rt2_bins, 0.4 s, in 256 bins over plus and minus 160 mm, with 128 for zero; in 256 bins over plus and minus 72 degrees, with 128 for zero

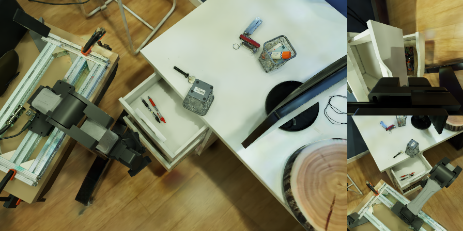R 266 70 -74, 25 46 -85, -41 -74 -52, 0. Camera 508 -100 1031, -12 26 -96, 90 43 0

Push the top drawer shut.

0 129 128 128 128 128 128 255
